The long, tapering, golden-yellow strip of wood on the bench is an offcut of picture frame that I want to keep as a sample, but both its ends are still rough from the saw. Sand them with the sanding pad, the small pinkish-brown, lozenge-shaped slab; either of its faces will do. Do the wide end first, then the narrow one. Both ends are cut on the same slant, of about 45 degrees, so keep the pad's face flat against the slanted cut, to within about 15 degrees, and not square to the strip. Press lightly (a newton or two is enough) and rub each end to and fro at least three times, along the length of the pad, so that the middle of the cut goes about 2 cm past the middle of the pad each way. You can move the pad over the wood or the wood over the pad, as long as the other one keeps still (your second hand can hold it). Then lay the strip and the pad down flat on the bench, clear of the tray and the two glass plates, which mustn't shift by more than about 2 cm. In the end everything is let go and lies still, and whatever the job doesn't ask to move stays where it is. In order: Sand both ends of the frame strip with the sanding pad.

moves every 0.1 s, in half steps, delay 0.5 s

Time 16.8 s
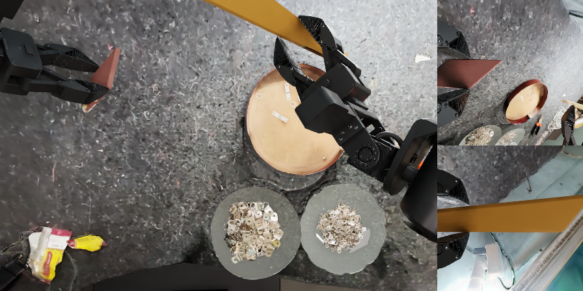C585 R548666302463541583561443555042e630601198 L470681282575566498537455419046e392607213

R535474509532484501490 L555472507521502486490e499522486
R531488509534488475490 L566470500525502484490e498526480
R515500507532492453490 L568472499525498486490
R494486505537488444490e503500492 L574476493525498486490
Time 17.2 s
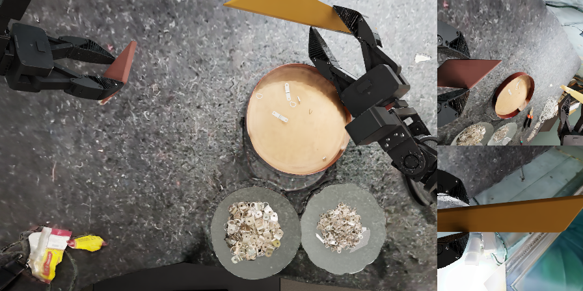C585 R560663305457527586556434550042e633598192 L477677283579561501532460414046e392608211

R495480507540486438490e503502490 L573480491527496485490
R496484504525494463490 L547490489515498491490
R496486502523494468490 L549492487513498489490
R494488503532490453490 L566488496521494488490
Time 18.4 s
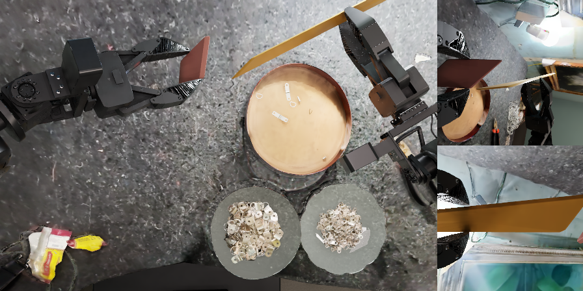C585 R564661305450516585478403505042e633599189 L511670285588535532536495407046e395622204

R497486506 L522498496
R497488506 L520500496502500498490
R497488506 L518498496
R498490504 L518500494502500498490
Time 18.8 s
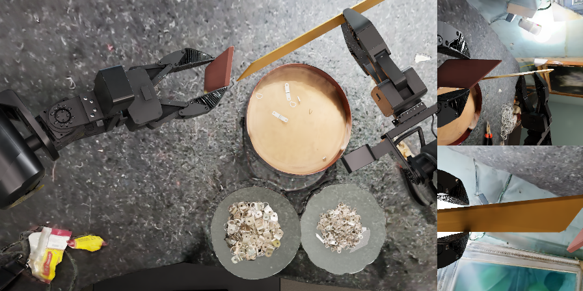C585 R565661305451517585471404502042e633599189 L519671283588529537539499408046e399628203

R498492502 L516500496504500496490
R498496502 L516500494
L512500495
L510496497
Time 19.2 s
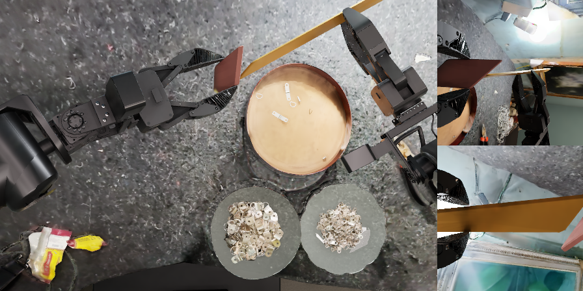C585 R564661305450516585471404501042e633599189 L522671283588527539540501408046e402631203

L506498497
L506498497
L506496495
L506496495
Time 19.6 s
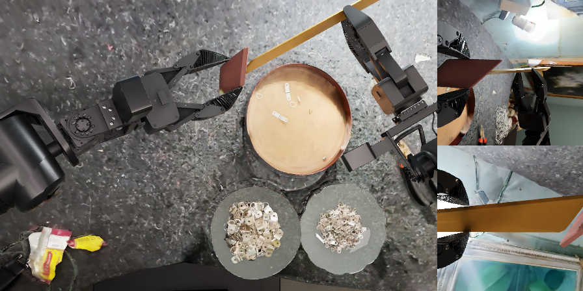C585 R564660306450515585472404501042e633599189 L524671283588526540541502409046e403632203

L504496498
L502496500
hold
hold
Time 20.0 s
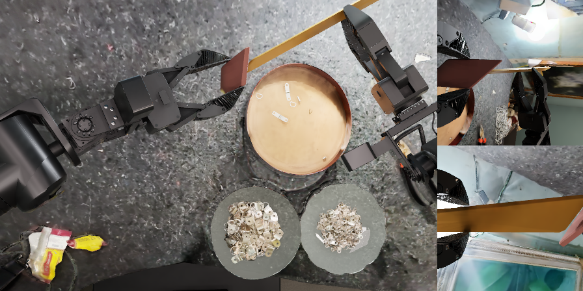C585 R564660306450515585472404501042e633599189 L524672283588526540541501409046e403632203

hold
hold
L504500504
L507500505
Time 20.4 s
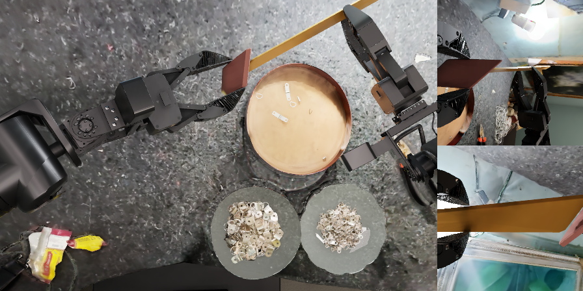C585 R564660306450515585472404501042e633599189 L525671283588525539540501409046e403632203

L509500507
L509502507502500502490
L507502505
L502504504
L502504504
L502504504
L500500500
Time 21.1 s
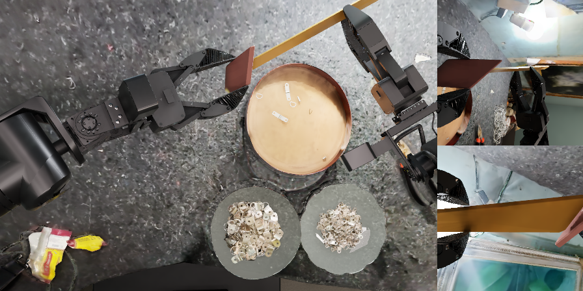C585 R564660306450515585472404501042e633599189 L527671284589525539540502408046e405633204

L500500500
hold
hold
L500496504
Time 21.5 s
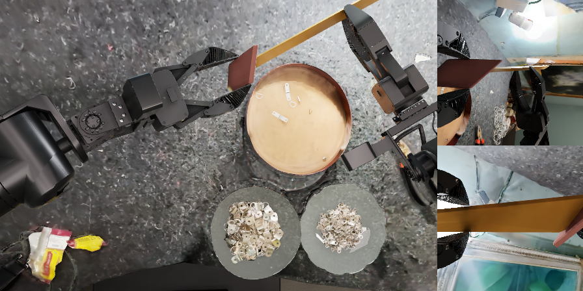C585 R565660306451515586471404501042e633599189 L527671285588525539540502408046e405633205

L503490508
L505482510
L507476509
R498502496 L509470509
R498502496 L509470507
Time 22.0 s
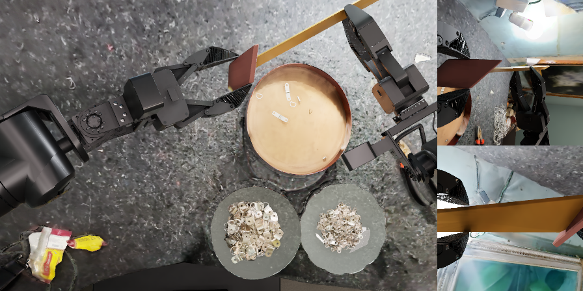C585 R565660306451515586471404501042e633599189 L527671285588525540540502409046e405633205

R498502498 L502492502502500496490
R498502498 L496512498
L491530493
L489536491
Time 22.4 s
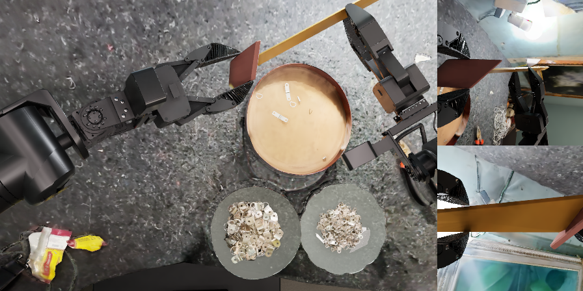C585 R565659306451515586471404501042e633599189 L528668286588526539540502408046e406632206

L491538489
L491540489
L491540489
L491540489
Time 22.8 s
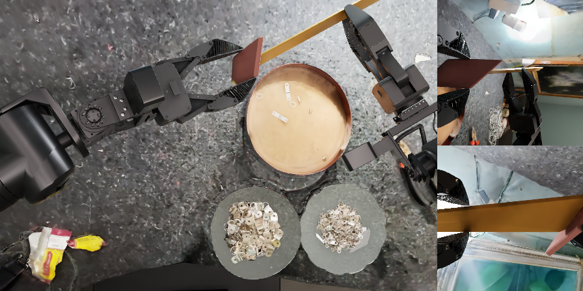C585 R564660306450515585471404501042e633599189 L528667286589523540540503409046e406632206

L491540489498500500490
L491540487
L499518494
L506494501500502500490
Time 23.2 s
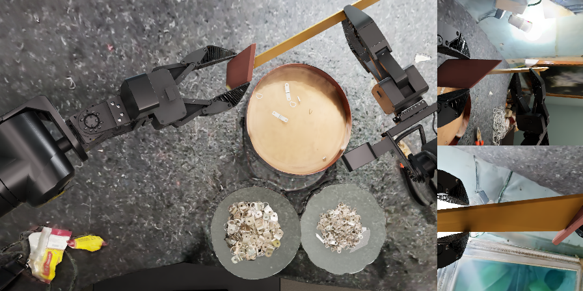C585 R564660306450515585471404501042e633599189 L526673285589523540540503409046e406634204

L509478505
L511470507
L511466509e502500502
L509464511e502500502
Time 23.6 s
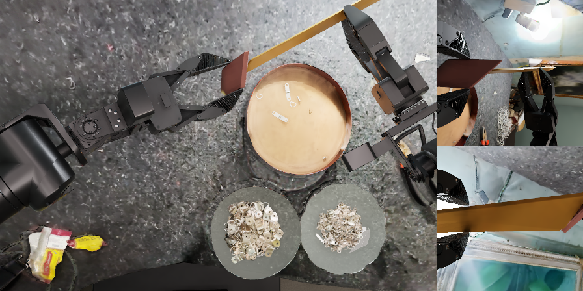C585 R564660306450515585471404501042e633599189 L525679283589523540541502409046e406635203

L509464511
L511468507
L509466509
L509464511
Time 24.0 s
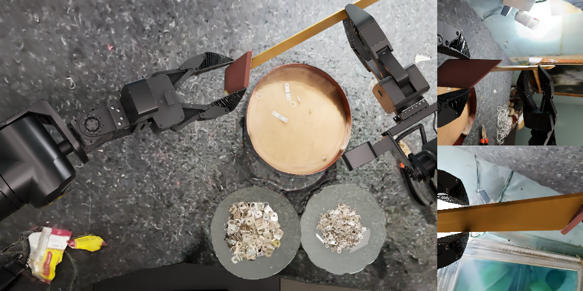C585 R565660306451515586472404501042e633599189 L526675284589524539540502408046e406635203

L503486506
L496510498
L491526495
L491536491
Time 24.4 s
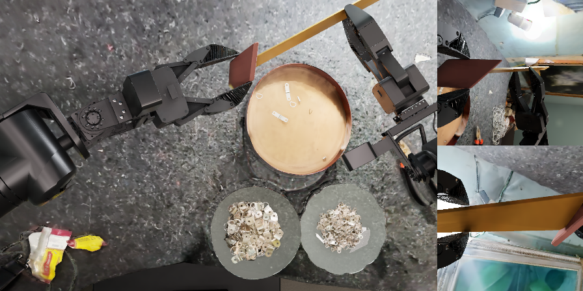C585 R565660306451515586472404501042e633599189 L528669286589524539540502408046e407634204

L491538491
L491538489
L491538489498500498490
L493538489
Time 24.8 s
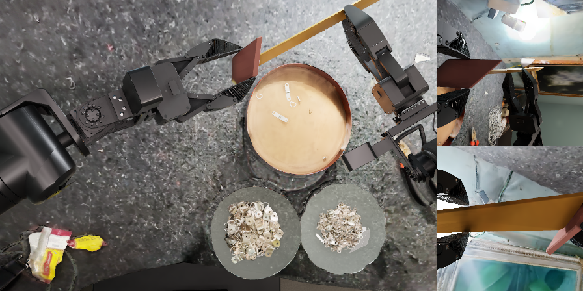C585 R564660306450515585472404501042e633599189 L528668286589522539540503408046e407634205

L493540489
L493538489
L500514496
L506492501
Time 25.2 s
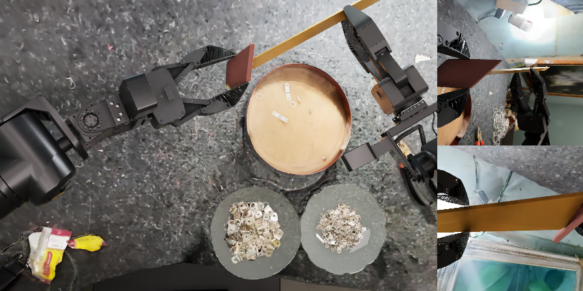C585 R564660306450515585472404501042e633599189 L526674285589521539540503408046e407636203

L509476505
L509468507
R498502498 L507466511
R498502498 L507466511
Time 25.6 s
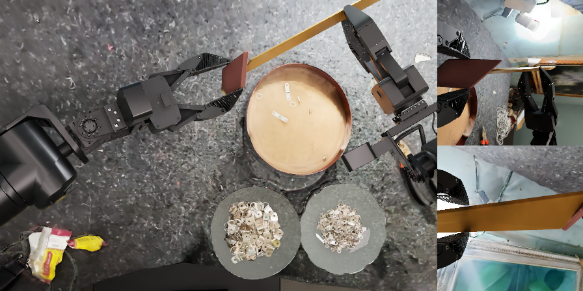C585 R564660306450515585471404501042e633599189 L525679284589522539540502408046e408637201

R498502498 L507466511e502500502
R498502498 L507466511e502500502
L507466511
L507468507
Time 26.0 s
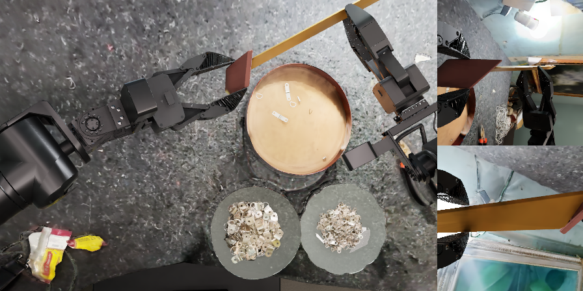C585 R565659306451515586471404500042e633599189 L527675284589523539539501408046e408636202

L505476508
L501488506
L498498504
L498498504
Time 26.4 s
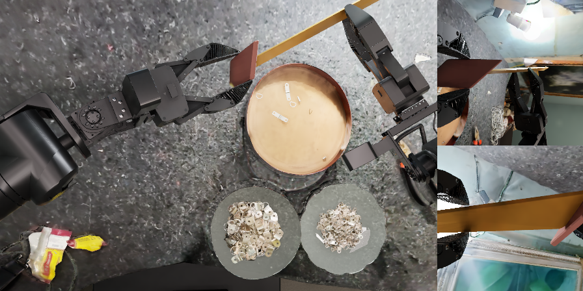C585 R565660306451515586472404501042e633599189 L528670286589523539540502408046e408635204

L498498502
L500498502
hold
hold
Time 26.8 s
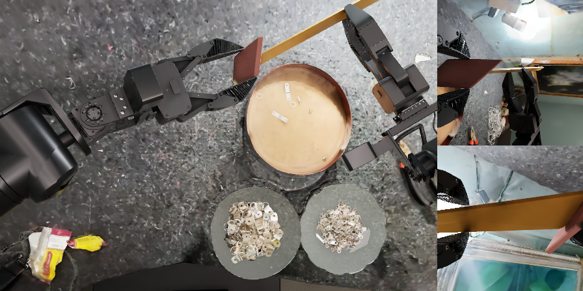C585 R564660306450515586472404501042e633599189 L529667287589522539540502408046e408635204

L496510498
L493520495
L493530491
L493536489
L493538487498502500490
L493538487
L493540487500502500490
L495538486
L495540486
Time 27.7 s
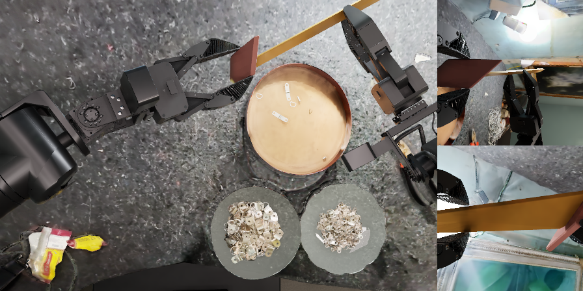C585 R564660306450515585472404501042e633599189 L527670287589521540540503408046e408636203

L495538486
L501516490
L508494495
L510478499
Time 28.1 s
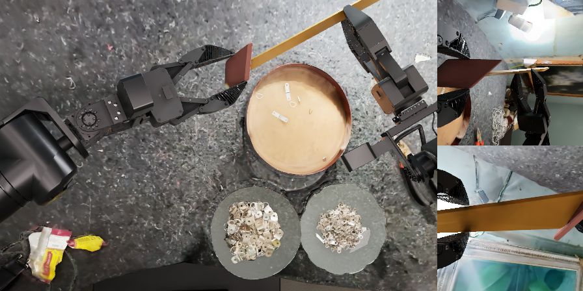C585 R564660306450515585472404501042e633599189 L525676286590520539540503408046e408637202

L508472503
R498502498 L509470505
L507470507
L507470507
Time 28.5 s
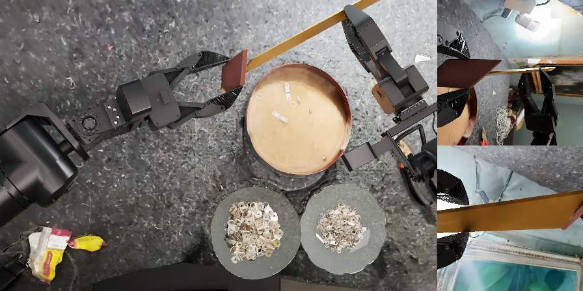C585 R565660306451515586471404501042e633599189 L525679285590521539539502408046e409638201

L507470507
L507468507
L507468507e502500502
L502492500e503506494
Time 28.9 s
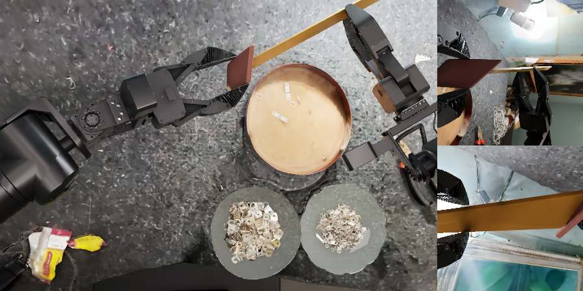C585 R565660306451515586471404501042e633599189 L527673286590521539539502408046e408637202

L497516494
L495534486498502498490
L493540487
L493542487
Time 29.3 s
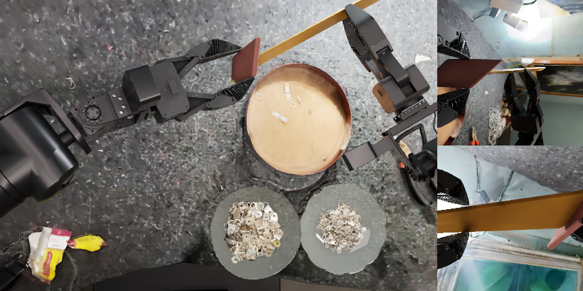C585 R565660306450515586472404501042e633599189 L528667288590521539539503408046e408636204

L495540486
L494540484
L494540484500502500490
L494540484
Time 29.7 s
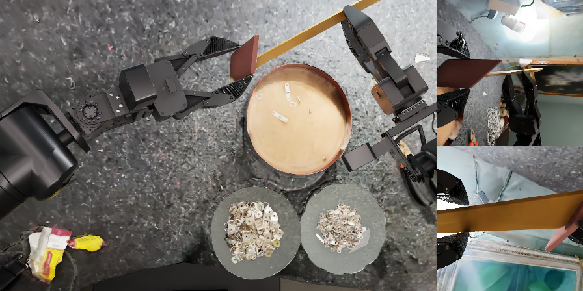C585 R564660305450515585472404501042e633599189 L527670287590519539539503408046e409637202

L495542486
L501518490
L508494495
L510480499
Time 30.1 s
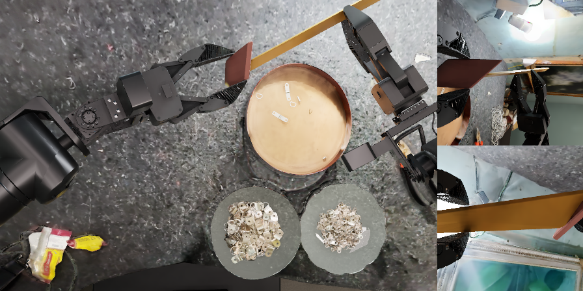C585 R564660306450515585472404501042e633599189 L526676286590519539539503408046e410639201

L510472503
R496500498 L509470505
R496500498 L509468505
R496500498 L507468507
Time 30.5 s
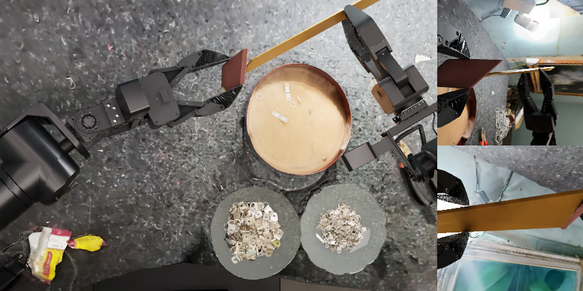C585 R565660306451515586471404501042e633599189 L525679285590520539539502408046e410640200

R498502498 L507468507
R498502498 L507468507
L507468505
L504480502
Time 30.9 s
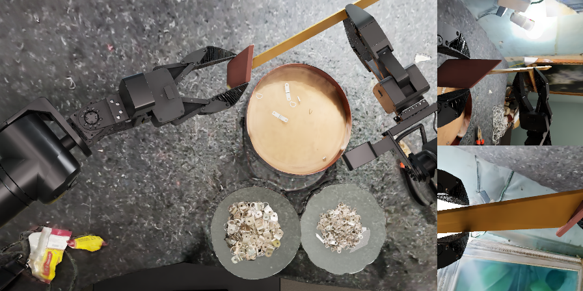C585 R565660306451515586471404501042e633599189 L527674286590520538538502408046e410638202

L502492500e504504496
hold
hold
hold
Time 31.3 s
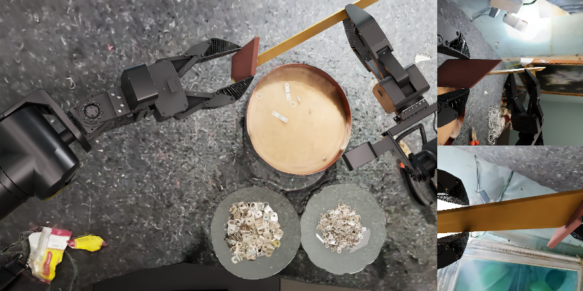C585 R565660306451515586472404501042e633599189 L528668288590520538538502408046e409637203

hold
hold
L477492488
L452482478
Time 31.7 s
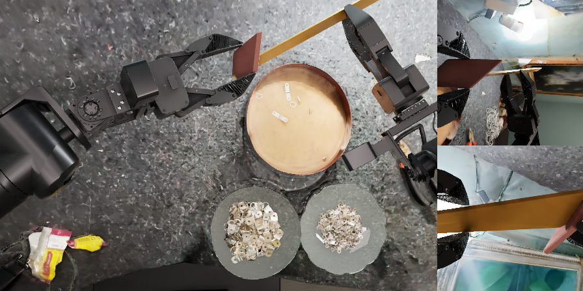C585 R565660306450515586472404501042e633599189 L528667288590519538539503408046e409637202

R502500500490504517490 L433480476
R504500502479508534490 L431480472
R506496503483506530490 L444486477
R511498505471510551490 L449488475498498500490
R511500505453516579490 L451486469498496498490
R513498507450520587490 L463494473498494500490
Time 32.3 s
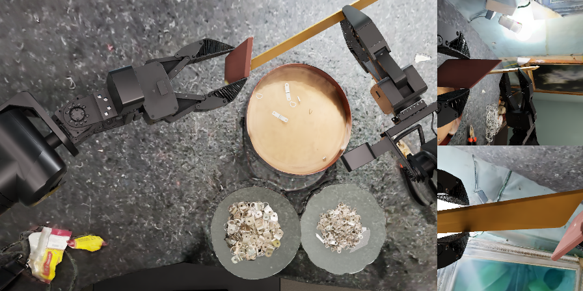C585 R563660305450515585477403504042e633599189 L521664284591519538538502408046e403634199

R511500507450518587490 L484504481496494500490
R508504503448516587490 L509510489
R510504503448518585490 L524518498498496500490
R508506501448516587490 L538520502498496498490
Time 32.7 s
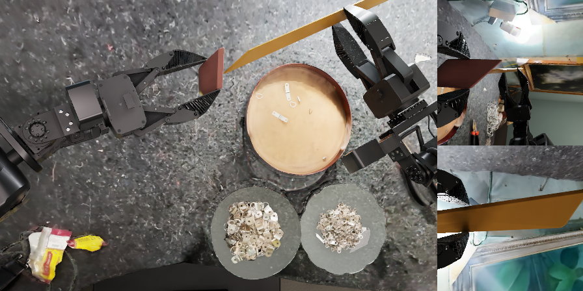C585 R563660305449515585520406529042e633600190 L511660279590518539539501408046e395629194

R504506500448516589490e496524484 L547526504496496498490
R504506500448516587490e498520482 L543526506496496500490
R500500498448516589490 L541520504498496500490e534532503
R500498498448516589490 L535518505498496498490e532530499
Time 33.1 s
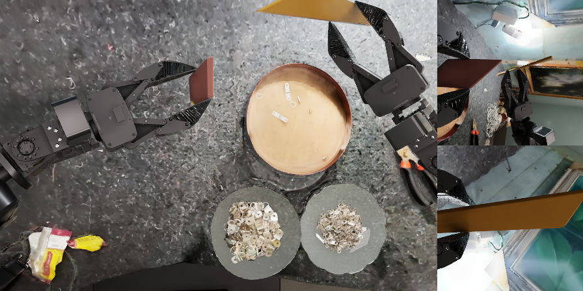C585 R564659306450515585574455551042e632602190 L512661277589519542542500409046e393629191

R498496498448514589490 L532516503496494498490
R500494498452514585490 L526518503496494500490
R502492502457514578490 L528516499
R502494502476508544490 L516514500498498500490
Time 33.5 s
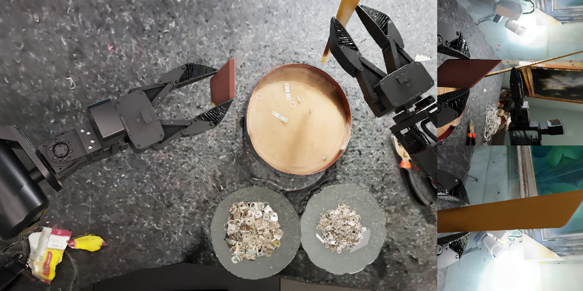C585 R564660306451515586585531543042e632605188 L521665277588519544545499411046e399635193

R502492502488504523490e501504492 L512512501
R502494502490504521490e501504492 L512512503500498500490
R504496502490504521490 L514514503
R502498500493502515490 L510510503498498500490
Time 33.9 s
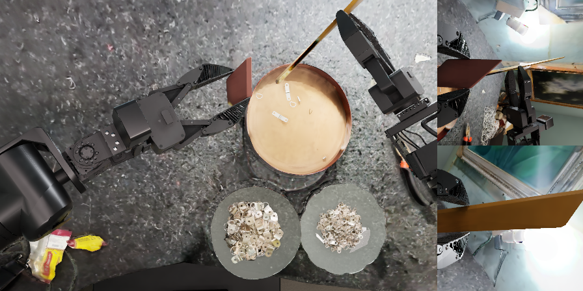C585 R564661305450516585548587512042e633605186 L527667278587519546547496412046e405639193

R504496502499502506490 L508508503
R504496502 L508508503
R504496502 L508508503
R502496502 L509508505
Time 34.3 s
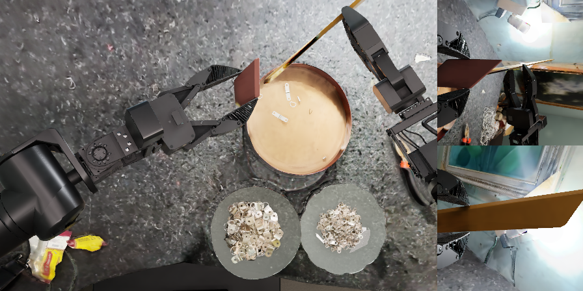C585 R564660305450515585534594503042e633605186 L530669278586519547548496413046e407641194

R504498502 L507506505
R504498502 L502506504
L500504502
hold
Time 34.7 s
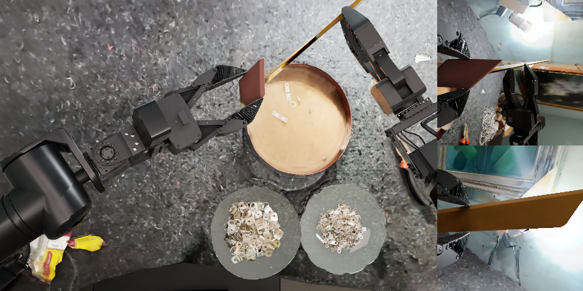C585 R564660305450515585531595502042e633605186 L532670279586519547549495413046e409642194

hold
hold
hold
L502502502500498500490
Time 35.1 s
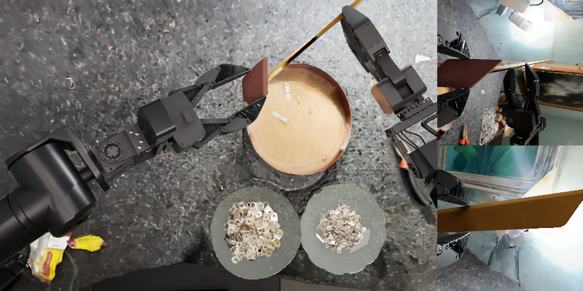C585 R564660305450515585531595502042e633605186 L533671279586519547549495413046e411642195

L506502503
L510502501
L510502501502498498490
L508500503
L506504499
L504504500
hold
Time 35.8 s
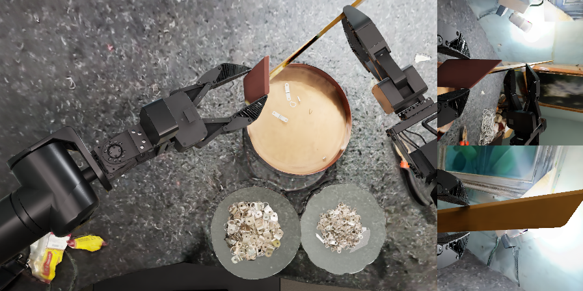C585 R564660306450515586531595502042e633605186 L534671280586519548550495413046e411643195

L504502500
L504502502
L504502502
L500500500
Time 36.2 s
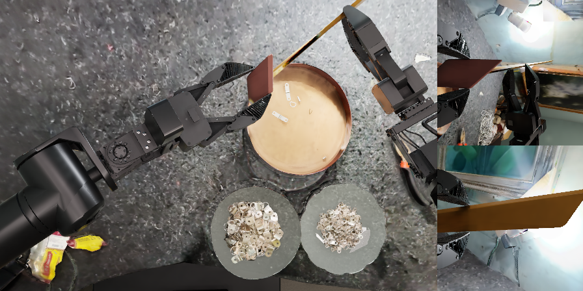C585 R564660306450515586531595502042e633605186 L535671280585518549550496414046e413643195

R496500498 L500500500
R496500498
hold
L502492504
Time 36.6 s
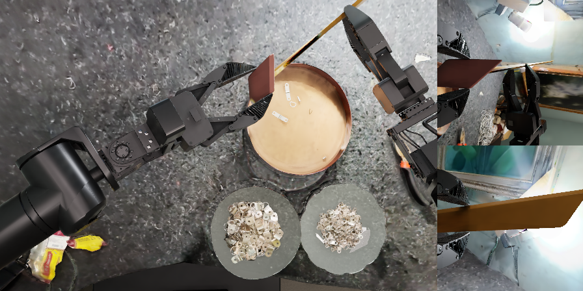C585 R565660306451515586531595502042e633605185 L535671281585518549551495414046e413644195

L505482506
L507474507
R496500498 L507468509
R496502498 L505466514
R496502498 L503464514
R496502498 L501484506
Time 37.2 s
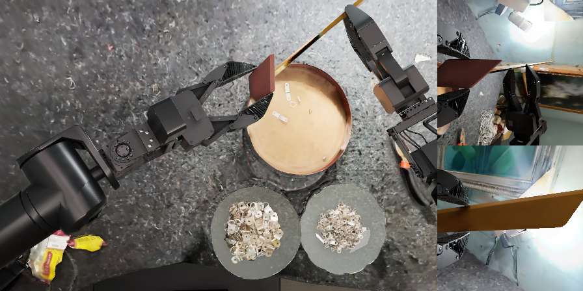C585 R565660306451515586531595502042e633605185 L536671281585519549550495414046e414644196

R498502498 L498506498
L495524490
L495534486
L495540486
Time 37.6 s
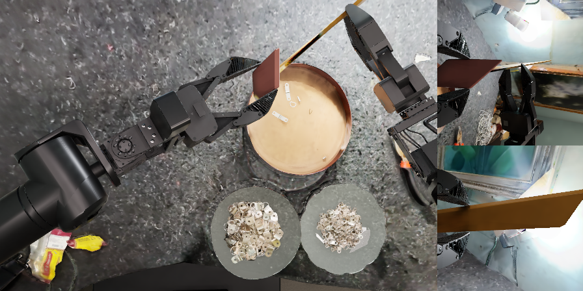C585 R565659306451515586531595502042e633605186 L537666282585519548550495414046e414643197

L495538486
L495538486500500500490
L496536484
L496538484
